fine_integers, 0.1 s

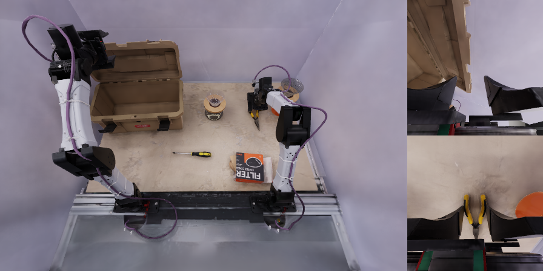R 527 -291 17, 51 4 -86, 8 -100 0, 55. L 497 364 440, 93 14 -34, 34 4 94, 70. Camera -110 11 854, 48 -1 -88, 0 -100 1
52678,-29133,1749,-30113,-1290,-8205,5521,49700,36376,44017,13764,15888,11152,6973

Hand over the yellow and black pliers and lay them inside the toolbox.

52258,-29066,1262,-30124,-1404,-7886,1465,49525,35694,45435,13728,14607,12169,7017
